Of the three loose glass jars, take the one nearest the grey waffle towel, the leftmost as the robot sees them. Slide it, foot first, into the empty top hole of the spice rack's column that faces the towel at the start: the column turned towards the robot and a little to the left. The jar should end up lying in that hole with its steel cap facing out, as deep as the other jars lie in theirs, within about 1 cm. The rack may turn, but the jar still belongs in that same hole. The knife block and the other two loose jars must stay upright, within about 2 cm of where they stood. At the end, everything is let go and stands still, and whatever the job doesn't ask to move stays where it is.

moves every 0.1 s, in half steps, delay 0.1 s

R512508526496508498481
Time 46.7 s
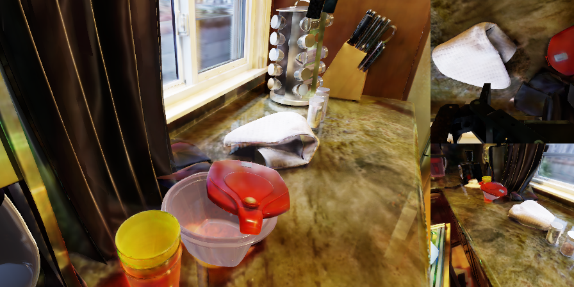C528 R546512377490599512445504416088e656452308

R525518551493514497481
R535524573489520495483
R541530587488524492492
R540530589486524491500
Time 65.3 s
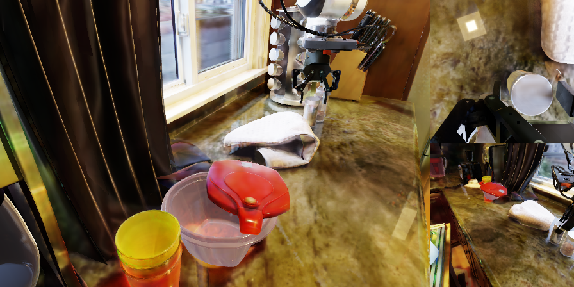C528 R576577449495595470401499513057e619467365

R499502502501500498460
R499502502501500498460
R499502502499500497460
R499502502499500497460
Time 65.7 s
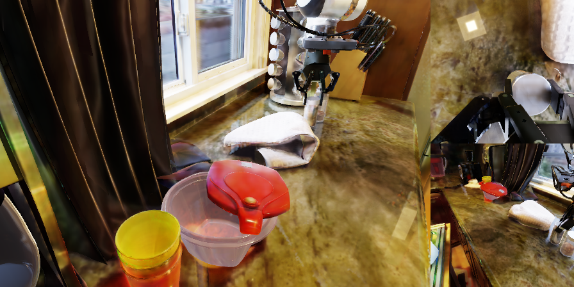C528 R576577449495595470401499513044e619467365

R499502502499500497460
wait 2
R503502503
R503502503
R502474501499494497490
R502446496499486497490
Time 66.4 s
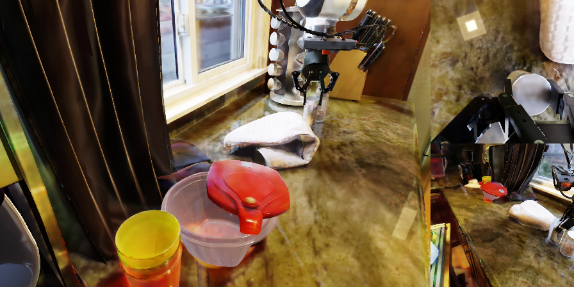C528 R576577450496595470401500513044e619467365

R499416488507478499490
R498390479515470500490
R501380465526468501490
R505378452534468502490
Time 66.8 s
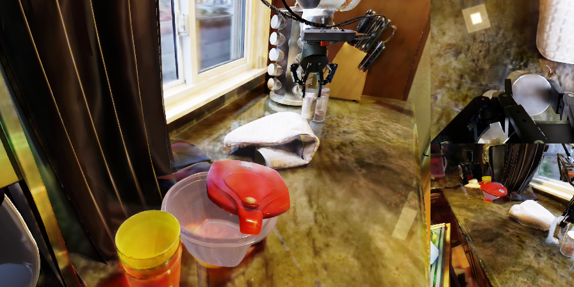C528 R574567451501597477400501502044e620464360

R513386444540468505490
R519396445545468507490
R526406448546468510490
R530412454548468511490
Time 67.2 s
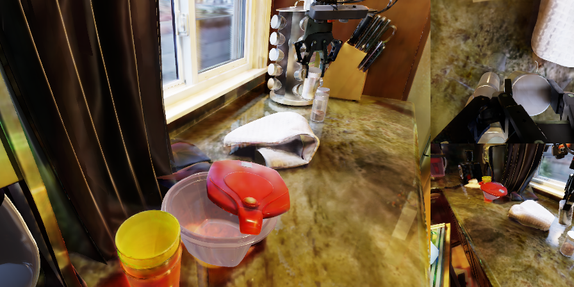C528 R574552448502600497401502489044e628456347

R536418464547468513490
R538422471547468513490
R542426480546466515490
R543430487546466515490
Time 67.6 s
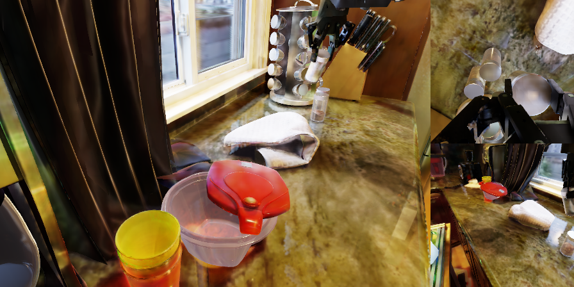C528 R577540447496598520403501476044e638451333

R547432498548472515490
R550434506550476516490
R549438514552482517490
R546440519552488517490
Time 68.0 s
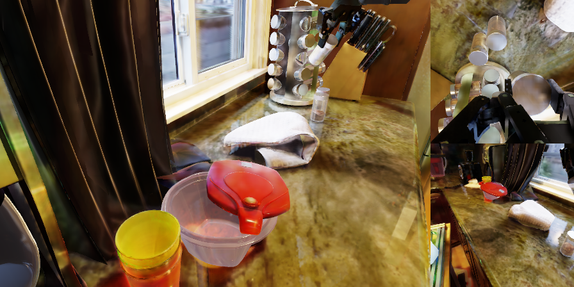C528 R582531451485590541406499466044e647450323

R543446526553492518490
R540448532553492518490
R536456536550494516490
R531464534544494514490
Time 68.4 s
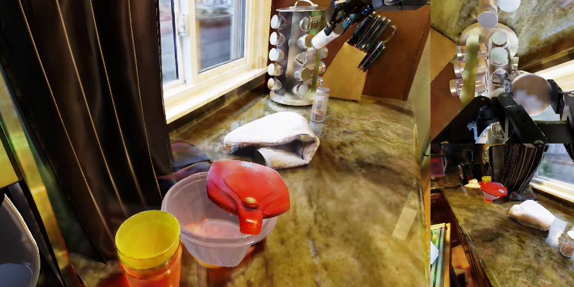C528 R586524459475575562407498465044e650450319

R526468530539496511490
R518476528533496509490
R512482527528496506490
R509486524522496504490
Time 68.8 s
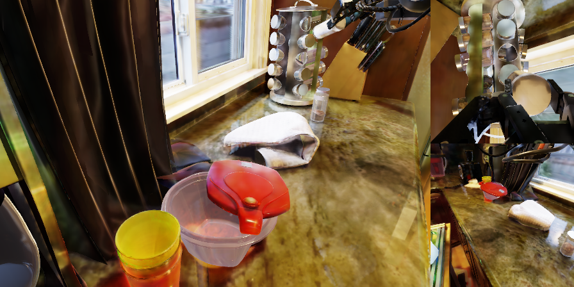C528 R588521464470562573407497464044e649450321

R508486521522496501490
R509486519520496500490
R510484518520496500490
R508484517519498502490
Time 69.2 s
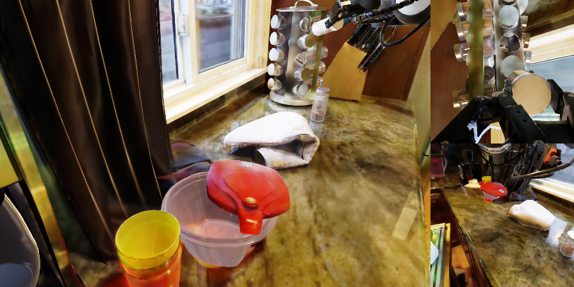C528 R588521467468556577407497464044e647450325

R508484512515498500490
R508486506512498499490
R508484502510498498490
R507482499510498498490
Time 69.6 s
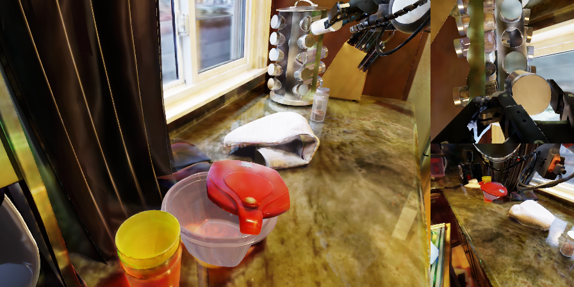C528 R588522469468553578407497464044e645450327

R507480499508498497490
R507482499508498497490
R506486496506498496490
R504490495
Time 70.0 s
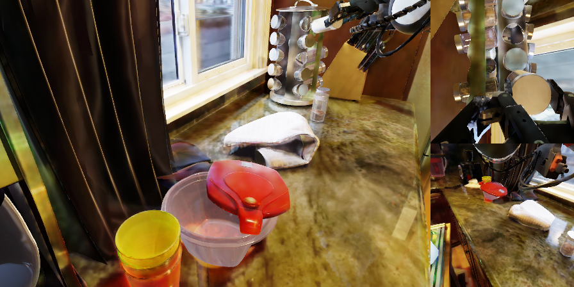C528 R588520470468551580407499463044e645450327

R503494495
R503496493
R503498493
R503500495
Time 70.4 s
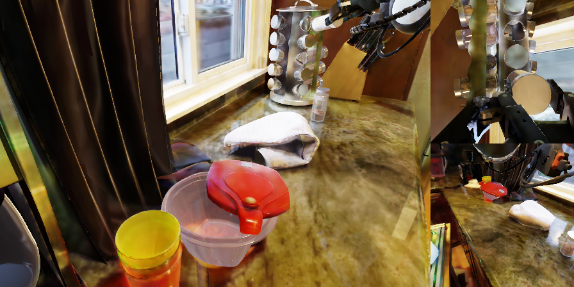C528 R588519469468551580407501462044e645450326

R503500495
hold
hold
hold
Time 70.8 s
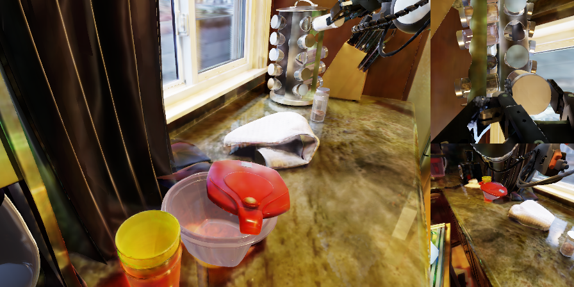C528 R589519469468550580407501463044e645450326

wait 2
R491502511502500501490
R484504521
R480504530504500502490
R481504537
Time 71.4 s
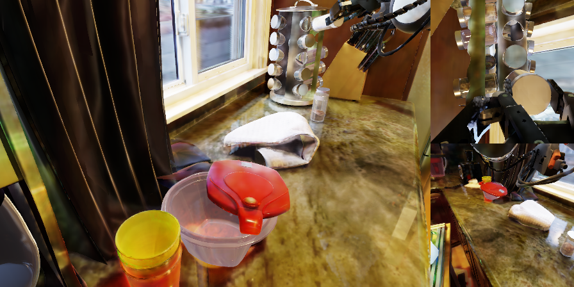C528 R588519468467550580407500462044e645450326

R483504541
R486504544
R487502542
R488500541
